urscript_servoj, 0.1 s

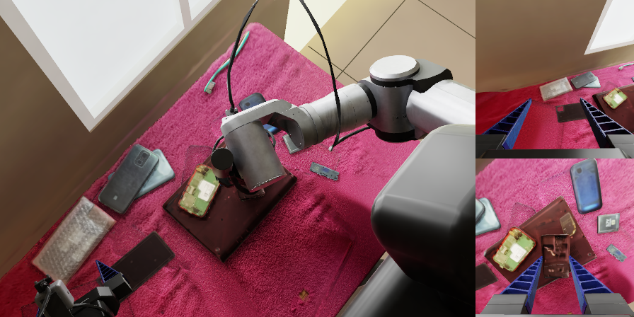R joints -58 -22 53 -89 -42 98 9, 366 -50 69, 16 -10 -98, -55 -84 0, 54. L joints -3 30 24 -125 48 73 102, 443 322 229, 79 -22 -57, -26 -96 0, 103. Camera 169 193 1183, 20 -22 -95, -76 -65 -1
servoj([-1.0043, -0.3776, 0.9222, -1.5599, -0.7360, 1.7087, 0.1579]) # right
rq_move(121) # right
servoj([-0.0560, 0.5185, 0.4173, -2.1875, 0.8421, 1.2694, 1.7785]) # left
rq_move(0) # left

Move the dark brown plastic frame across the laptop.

servoj([-1.0053, -0.3243, 0.9156, -1.5563, -0.7171, 1.7756, 0.4459]) # right
rq_move(138) # right
